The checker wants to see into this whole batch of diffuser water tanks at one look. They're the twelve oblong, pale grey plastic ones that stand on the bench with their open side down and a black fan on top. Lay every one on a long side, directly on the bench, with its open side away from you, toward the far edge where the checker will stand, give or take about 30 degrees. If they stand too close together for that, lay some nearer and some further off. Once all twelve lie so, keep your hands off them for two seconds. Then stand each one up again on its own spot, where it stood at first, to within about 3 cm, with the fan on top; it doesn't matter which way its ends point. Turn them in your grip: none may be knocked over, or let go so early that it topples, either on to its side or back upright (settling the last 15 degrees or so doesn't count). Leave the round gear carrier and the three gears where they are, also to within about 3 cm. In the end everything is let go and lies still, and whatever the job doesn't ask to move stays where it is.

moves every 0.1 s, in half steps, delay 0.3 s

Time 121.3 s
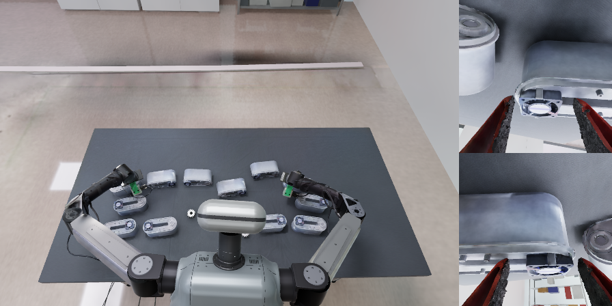C556 R584805422515586548406498534057 L375803419485592536411503455057

hold
R500500500500500500460 L500500500500500500460
R500500500500500500460 L500500500500500500460
R500500500500500500460 L500500500500500500460
R501500499500500500463 L500500500500500500462
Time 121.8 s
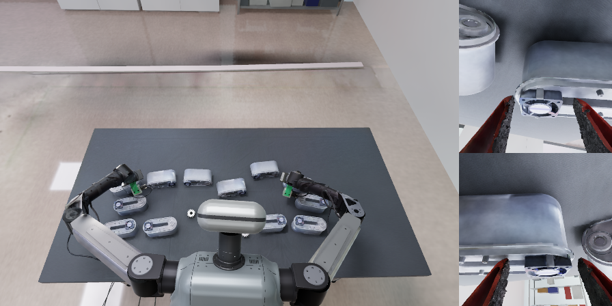C556 R584805422515586548406498534051 L375803419485592536411503455051

R500500500500500500463 L500500500500500500462
R500500500500500500463 L500500500500498500462
hold
hold
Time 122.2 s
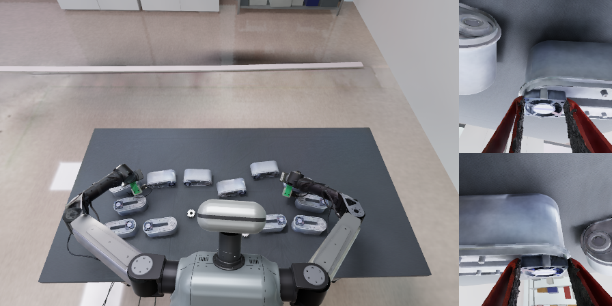C556 R583805422515586548406498533038 L376803420485592537411504455039

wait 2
R500478500 L500478500
R500456500 L500458500501498499490
R504420502503506503490 L492432500507486493490
R509386513510510508490 L483412505515474489490
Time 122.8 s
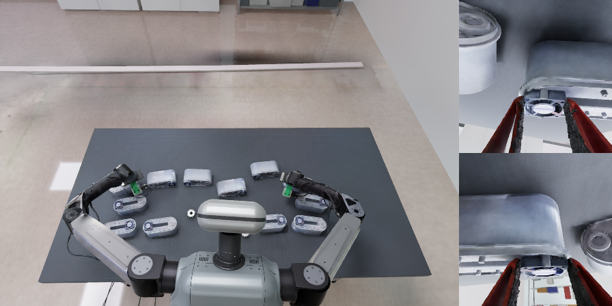C556 R583805422515586548406498533038 L375803420485592537411504454039

R522388518515522513490 L472424502517468489490
R529406520518530516490 L472440502518468487490
R529436514516532518490 L475460499518468484490
R526452511516532521490 L473464500519466485490
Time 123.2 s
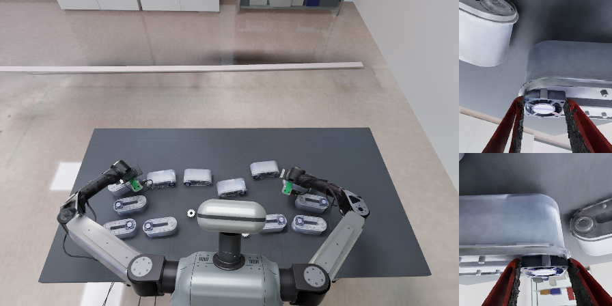C556 R582793421513587547408493538038 L376793420486591539418511444039

R525466510515532522490 L476472500519468485490
R526470511515530522490 L479474500519468485490
R525476512515530522490 L477478499519468482490
R524480511515530522490 L476482500519470482490
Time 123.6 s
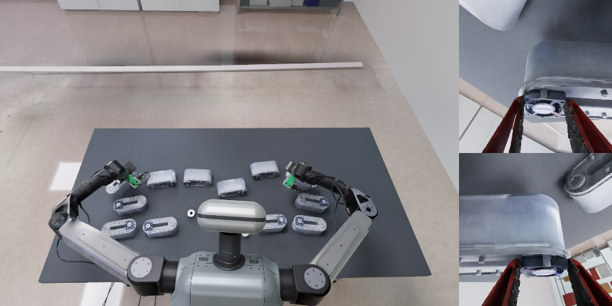C556 R586784423513584552421476557038 L371786419485588545436526428039

R524484511515530522490 L475486499519470482490
R524488508515530522490 L475490496516470482490
R525492507513530523490 L478492496516472482490
R524496505513528523490 L476494498518472481490
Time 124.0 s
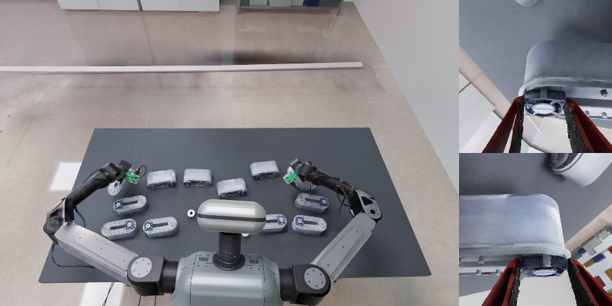C556 R589781425511581557441459570038 L368783420485584553458543420039

R524500505512528525490 L478498496518472478490
R525502507512528525490 L476498495516470480490
R525504507512528525490 L475500496516472480490
R527504505512528525490 L479500498518474478490
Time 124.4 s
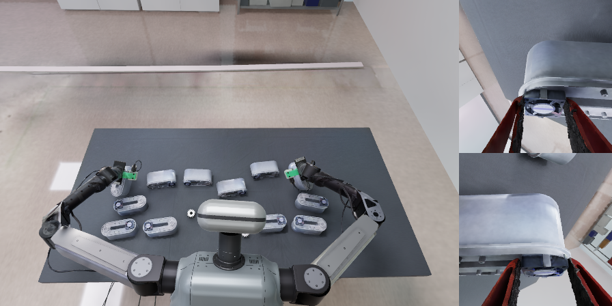C556 R593780426510578562465444575038 L365782419485579559483557419039

R528506504510528526490 L478504496518474478490
R528508507512528527490 L475504496517474477490
R528510507512528527490 L476506495517474477490
R527510505510526526490 L475506496517474477490
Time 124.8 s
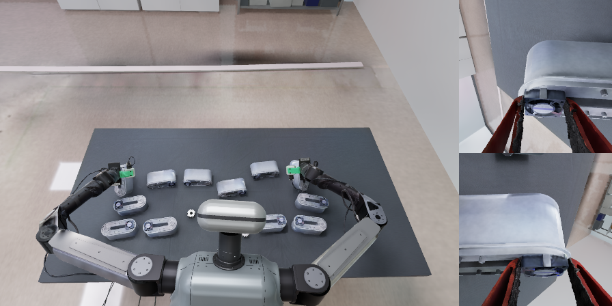C556 R595781427507574566492434575038 L361782419485574565510567426039

R528512504510526526490 L476508495517476477490
R527512505512526527490 L475510496515476475490
R527514505510526529490 L473512495515476475490
R525516504509526527490 L472512496515476475490
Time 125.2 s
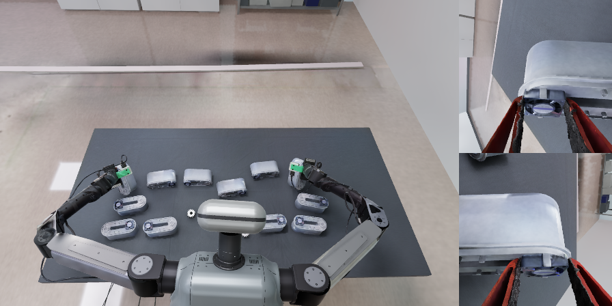C556 R599783429506571571520430568038 L359784419486569571536570438039

R527516505509526527490 L475514496517476474490
R525516504510524529490 L475514496517478474490
R525518504509522530490 L475516496515480475490
R527520503509522530490 L473518495515478475490
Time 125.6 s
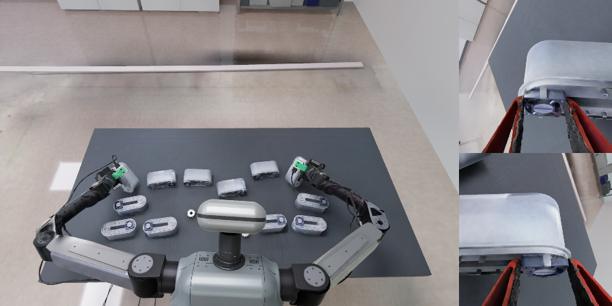C556 R602786430505567574547433557038 L355787419486564576560566455039

R528522504509524530490 L473520495517480474490
R527524505509524530490 L478524496515482472490
R524526505509522530490 L478526496514482474490
R522526504509520527490 L479526495514482474490
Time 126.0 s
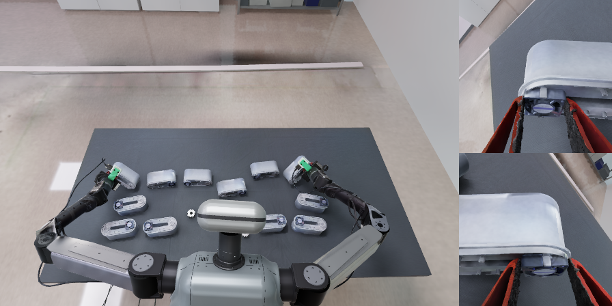C556 R606789432503562578570443543038 L352790419486558581579556474039

R514518501505512517490 L489518497509490483490
R513518502505510517490 L490520498508494485490
R513520505506514524490 L487520501511490479490
R515518505503512519490 L485520498509490483490
